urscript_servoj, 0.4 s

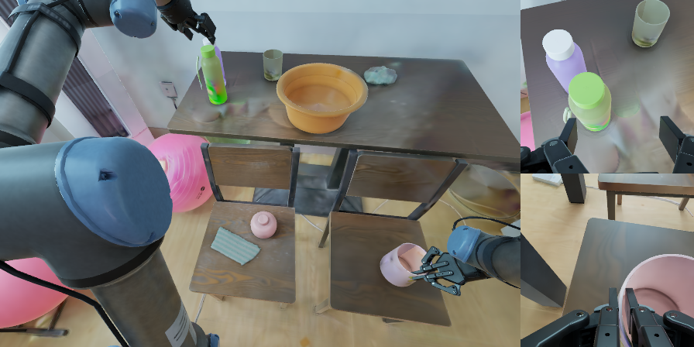R joints -117 -103 -135 -57 122 -129, 275 -428 162, -7 63 -77, 100 8 -3, 9. L joints -79 -115 -56 -68 73 25, 807 234 603, 54 -19 -82, -34 -94 0, 74. Camera 88 -4 914, 59 8 -81, 7 -100 -4
servoj([-2.0347, -1.7943, -2.3494, -1.0016, 2.1356, -2.2524]) # right
rq_move(229) # right
servoj([-1.3849, -2.0068, -0.9830, -1.1819, 1.2817, 0.4328]) # left
rq_move(41) # left

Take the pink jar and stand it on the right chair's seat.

servoj([-2.0437, -1.9043, -2.3672, -0.8798, 2.1306, -2.2616]) # right
rq_move(244) # right
servoj([-1.3731, -2.0934, -0.8552, -1.2169, 1.3229, 0.3678]) # left
rq_move(35) # left
